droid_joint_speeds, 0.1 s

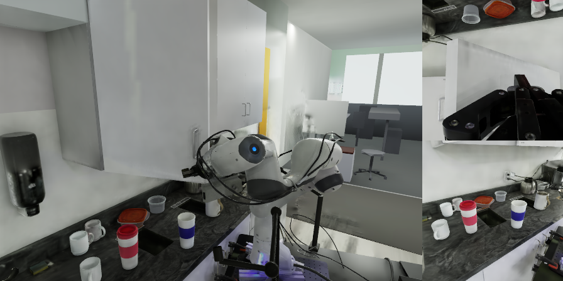R joints -12 -50 66 -105 -19 89 81, 238 372 508, 72 -52 -45, 59 81 0, 0. Camera -98 1135 817, 31 -92 -22, -95 -32 0

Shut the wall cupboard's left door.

[0.50, -0.08, -0.41, -0.48, -0.13, 0.19, -0.06, 1.00]
